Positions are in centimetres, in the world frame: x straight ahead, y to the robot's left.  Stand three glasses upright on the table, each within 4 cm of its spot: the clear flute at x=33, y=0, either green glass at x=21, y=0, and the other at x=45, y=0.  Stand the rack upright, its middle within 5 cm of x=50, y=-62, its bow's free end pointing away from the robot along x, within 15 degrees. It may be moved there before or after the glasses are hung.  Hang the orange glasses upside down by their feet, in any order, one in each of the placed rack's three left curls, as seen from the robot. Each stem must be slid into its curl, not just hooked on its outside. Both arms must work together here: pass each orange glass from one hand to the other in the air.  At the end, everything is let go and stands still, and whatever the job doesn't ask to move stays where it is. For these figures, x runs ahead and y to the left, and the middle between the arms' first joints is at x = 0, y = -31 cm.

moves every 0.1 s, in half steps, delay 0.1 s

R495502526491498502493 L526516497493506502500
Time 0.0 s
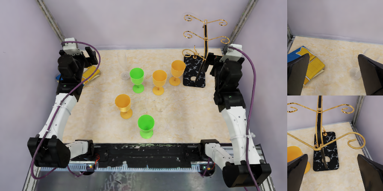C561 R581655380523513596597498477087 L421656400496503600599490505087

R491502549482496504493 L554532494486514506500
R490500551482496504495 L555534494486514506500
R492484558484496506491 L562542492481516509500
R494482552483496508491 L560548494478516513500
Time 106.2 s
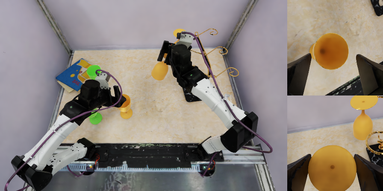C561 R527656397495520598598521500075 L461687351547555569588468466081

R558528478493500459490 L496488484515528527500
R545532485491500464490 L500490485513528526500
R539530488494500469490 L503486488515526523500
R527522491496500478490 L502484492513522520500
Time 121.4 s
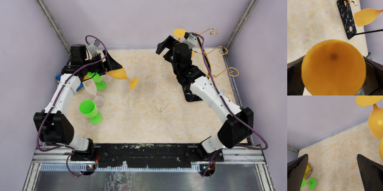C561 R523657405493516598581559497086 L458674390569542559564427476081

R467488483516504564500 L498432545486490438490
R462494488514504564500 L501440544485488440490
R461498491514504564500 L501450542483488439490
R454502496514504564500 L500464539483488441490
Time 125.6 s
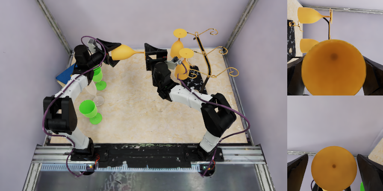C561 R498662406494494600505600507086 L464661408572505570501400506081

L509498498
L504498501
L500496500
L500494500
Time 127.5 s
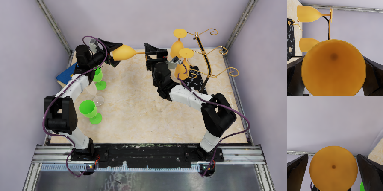C561 R498662406494494600505600507086 L465661408572505569501400506081

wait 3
R500500500500500500477
R500500500500500500477
R500500500500500500483
R500498500500500500488
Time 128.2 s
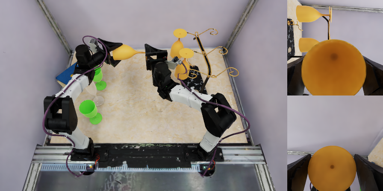C561 R498662406494494600505600507075 L465661408572504569501400506081

R500498500500500500488
R500498500500500500488
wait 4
L500502500498500499514
L501502498498500499507
L500502500500500500506
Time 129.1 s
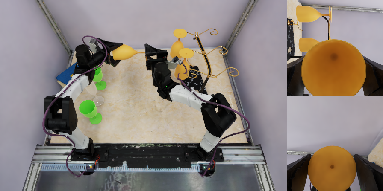C561 R498662406494494600505600507075 L465661408572504569501400506084

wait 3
L484500483
L465500468
L449500451
L438498438
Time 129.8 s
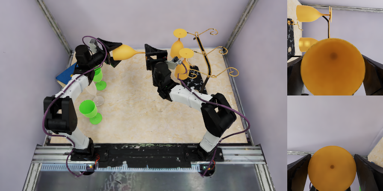C561 R498663406494494600505600506075 L464661406572504569501400506086

L432490430
L434488424
R508496492501500488490 L439488427
R515494481501500473490 L446490433
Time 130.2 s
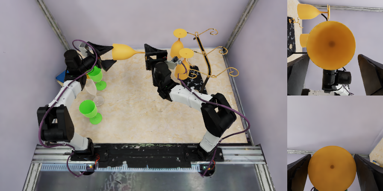C561 R498662406493493600504600507075 L454658398571503570500400503087

R525490469503498459490 L469502452494504500500
R534480458503496451490 L488522470488506499500
R538466450506494448490 L497534481485506500500
R537462448507492446490 L497538487484504500500
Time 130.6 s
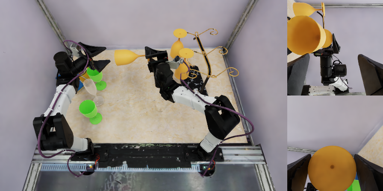C561 R501663403492496600522597506075 L449652393571500570501400499087

R533472447506490441490 L496536491485502500500
R531488448502490438490 L494534490488502499500
R531498446501490436490 L494528492490500499500
R534498443501490436490 L495516495
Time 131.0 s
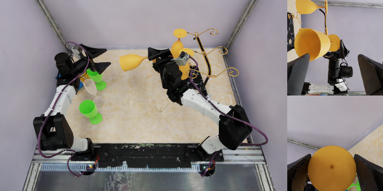C561 R507657396487495599545589510075 L449656392572503569500400504087

R540498438501490436490 L499502496
R543496433501490436490 L501494496
R547498428501490436490 L501494498
R550500424501490436490
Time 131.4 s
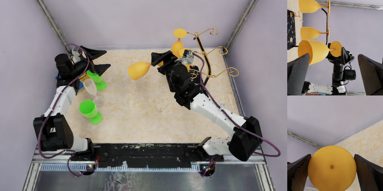C561 R513654388483498599567573513075 L449657391572504569500400507087

R551506421499490435490
R549510418499490435490
R551518419498490433490
R551526419496488432490
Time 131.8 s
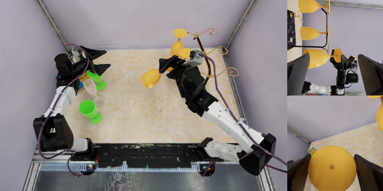C561 R523650377481501598584552516075 L449657391572504569500400506087

R532530442495490449490
R536536445495490449490
R535538449495490451490
R530538452496490455490
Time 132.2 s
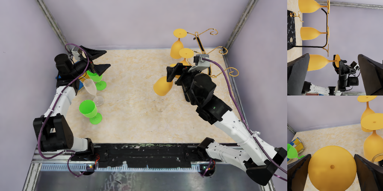C561 R531651368479506598593531518075 L449657391572504569500400506087

R531530455498490462490
R526526459499492466490
R520528466496492468490
R516528471497492472490
